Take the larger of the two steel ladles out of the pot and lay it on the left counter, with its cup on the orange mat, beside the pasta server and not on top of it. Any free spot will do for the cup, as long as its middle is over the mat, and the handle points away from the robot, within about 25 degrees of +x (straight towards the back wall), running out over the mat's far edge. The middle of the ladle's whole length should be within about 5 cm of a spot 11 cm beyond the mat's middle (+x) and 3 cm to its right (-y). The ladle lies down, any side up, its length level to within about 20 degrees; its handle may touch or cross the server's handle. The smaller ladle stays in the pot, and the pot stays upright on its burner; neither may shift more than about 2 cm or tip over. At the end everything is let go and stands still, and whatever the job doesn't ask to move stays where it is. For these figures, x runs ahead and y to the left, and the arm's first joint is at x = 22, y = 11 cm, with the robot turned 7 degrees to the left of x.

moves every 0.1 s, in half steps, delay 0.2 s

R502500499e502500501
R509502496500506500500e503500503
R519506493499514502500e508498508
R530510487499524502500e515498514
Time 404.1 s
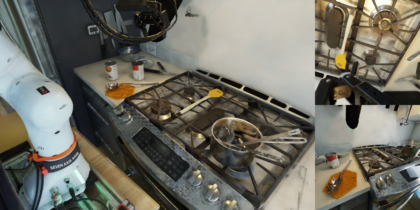C536 R500563453521597513418510557089e412486350

R546514481499534504500e521496522
R563516475497542503500e528496528
R576518471496550501500e536496537
R587518470496556501500e542496543
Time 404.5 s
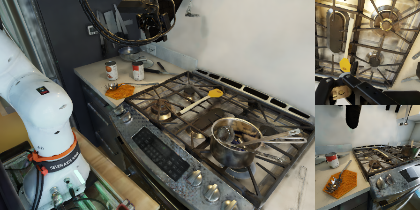C536 R502565451521597511425508566089e414486351

R594520465496564501500e550496547
R600522461496570501500e555498550
R606526452494574500500e561500552
R608530444494578500500e565502553
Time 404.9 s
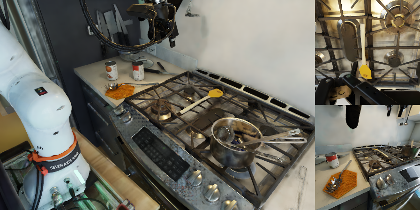C536 R513569446522597505446508584089e418485355

R612532437492582500500e568506554
R614534431492586498500e573508553
R615534425491588495500e575512551
R614536421490588491500e578514550
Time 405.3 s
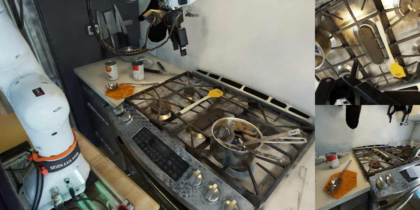C536 R527575437522597495482509598089e425485361

R612538414489588489500e578518548
R609538411489588489500e577520546
R604538406489588487500e578522542
R601536403488586484500e576526539
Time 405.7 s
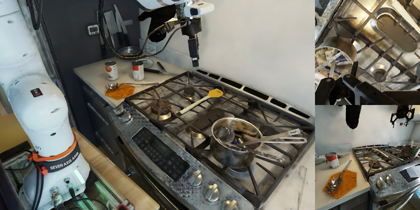C536 R542581425521596483526511596089e434487367

R597536402486584482500e576528535
R591534402486580482500e574528532
R583532406486576482500e571530528
R576530409487570480500e568530525
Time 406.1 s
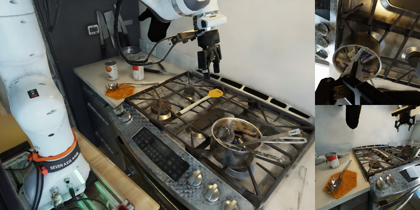C536 R554588410518594471564511576089e444490371

R571526413487564480500e563530521
R564522418486558482500e557528519
R555518426486552484500e552528516
R549512434488544484500e546526514
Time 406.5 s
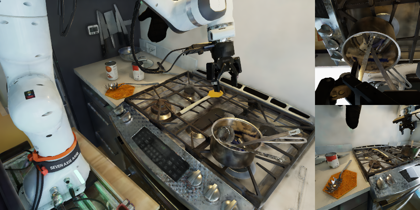C536 R564594397515591461587507549089e452493373

R542508445489538487500e539522510
R532504457490528489500e531518508
R525498469492520492500e523514506
R518494480493512496500e517510507
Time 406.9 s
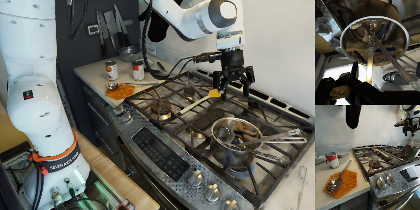C536 R569598387512588454596502529089e457496375

R514492487494508498500
R511490490496504499500
R510490492
R510490492
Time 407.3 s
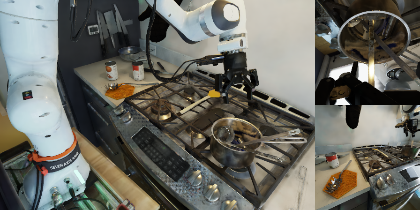C536 R571599385512587453597500524089e459497375

R510490492
R510490492
R507494496
R505498497
hold
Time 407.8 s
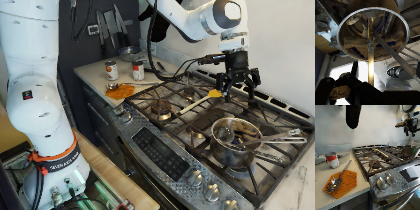C536 R572597384512587452597500523089e459497375

hold
hold
hold
hold
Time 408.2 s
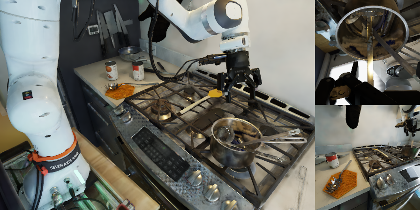C536 R572597384511586451597500523089e460497376

hold
R493522481492498498460
R487546463485496496460
R481566449480496497460
R480582445483496495460
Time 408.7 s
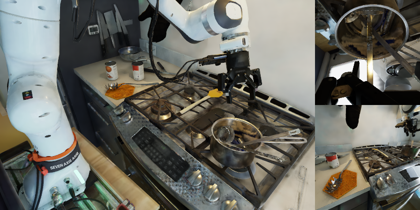C536 R573598383512585449597500523081e460498376

R484588444486494496464
R487586447491494495473
R495584449497494497483
R500578454501494498493
